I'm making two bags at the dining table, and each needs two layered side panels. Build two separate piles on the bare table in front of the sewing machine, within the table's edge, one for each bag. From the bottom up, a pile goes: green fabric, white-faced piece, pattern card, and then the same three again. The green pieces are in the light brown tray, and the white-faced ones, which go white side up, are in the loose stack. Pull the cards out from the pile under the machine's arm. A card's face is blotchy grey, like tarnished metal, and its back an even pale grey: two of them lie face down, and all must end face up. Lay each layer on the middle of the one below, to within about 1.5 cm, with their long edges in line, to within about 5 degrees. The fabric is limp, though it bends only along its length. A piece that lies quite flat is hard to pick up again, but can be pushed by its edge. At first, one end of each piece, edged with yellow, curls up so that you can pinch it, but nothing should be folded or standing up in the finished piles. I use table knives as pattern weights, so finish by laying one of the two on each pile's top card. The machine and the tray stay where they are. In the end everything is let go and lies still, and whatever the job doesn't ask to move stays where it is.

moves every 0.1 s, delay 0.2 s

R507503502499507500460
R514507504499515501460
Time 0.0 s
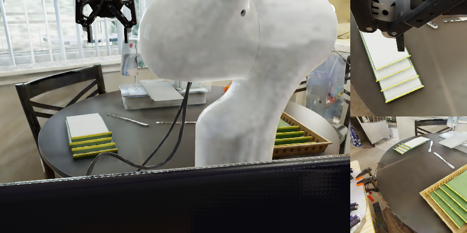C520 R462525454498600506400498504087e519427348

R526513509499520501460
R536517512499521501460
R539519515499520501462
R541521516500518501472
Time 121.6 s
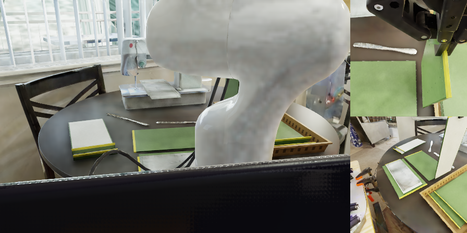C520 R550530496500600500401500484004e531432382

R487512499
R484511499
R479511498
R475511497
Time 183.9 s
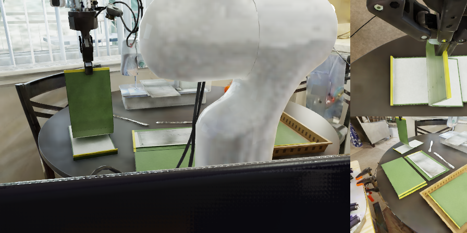C520 R443544475501600503531503405004e509434384

R525438479497518501496
R535458478497520500496
R536476478497519500496
R541489477496519501496
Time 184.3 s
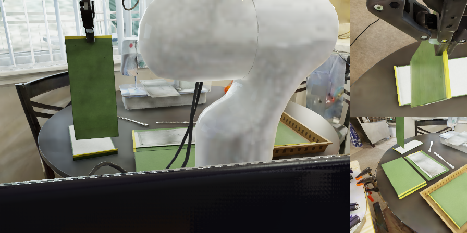C520 R448523473501600503518503402004e512430374

R544495476496519501496
R545497475497519501496
R547496474498519501496
R546495473498519501496
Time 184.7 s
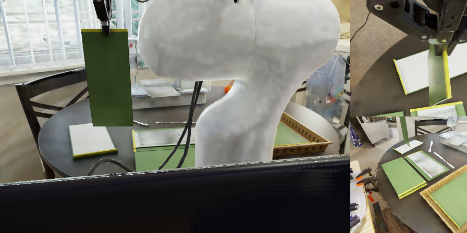C520 R460520472501600502498502400004e515428367

R544495473499519501496
R544495474499519502496
R544496474499519502496
R543496476499519502496
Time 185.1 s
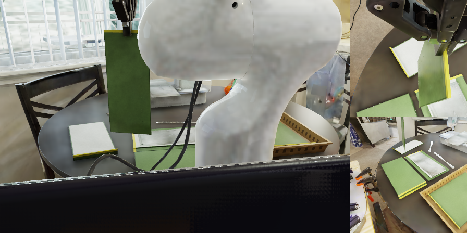C520 R475520469502600501479501402004e517427360

R543496477500519502496
R543496477500520502496
R540496478500519502496
R540497478500519502496
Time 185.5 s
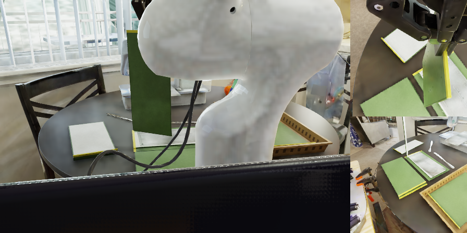C520 R489520466502600500461501408004e519426353

R540497479500519502496
R539498479500519502496
R540498480500519502496
R541499480500519502496
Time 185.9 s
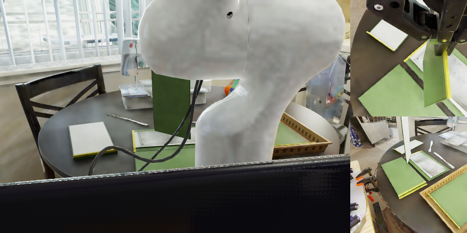C520 R503520462502600500444501417004e520427347

R540499481501519502496
R540499482501519501496
R541500482501519501496
R540500484501518501496
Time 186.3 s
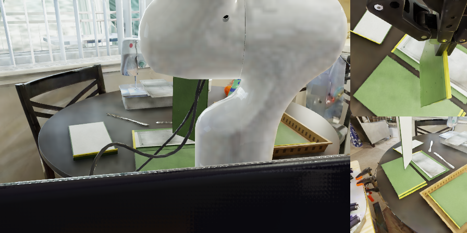C520 R517521459501600499429500430004e520427343

R542501484501519500496
R543501485501519500496
R541501486501518499496
R542500486501518499496
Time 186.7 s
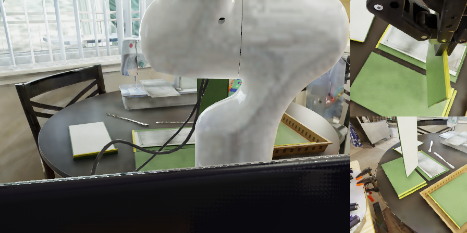C520 R531522456500600499416499445004e520427340

R541500486501518499496
R539500487501518500496
R527499489501513500496
R522499491501511500496
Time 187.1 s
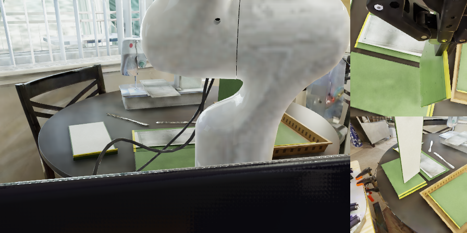C520 R545523453500600499407500462004e520427340

R518499492501509499496
R516500493501509499496
R515500493500508499496
R512500494500506500496
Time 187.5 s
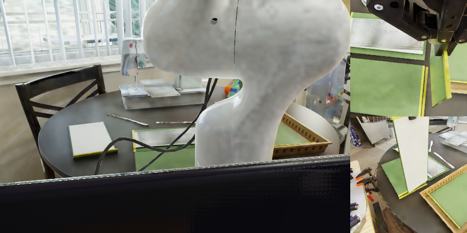C520 R553524451500600500404500474004e520427340

R510499495500505500496
R508500496500504500496
R508500496500504500496
R508500497500504499496
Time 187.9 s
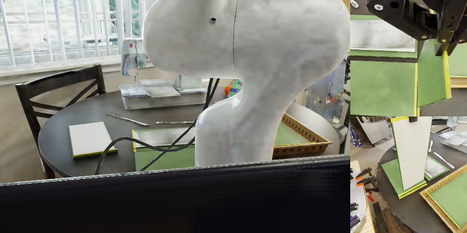C520 R558524450500600500402500480004e520427340

R507500497500504499496
R504500498
R501500498
R500500499
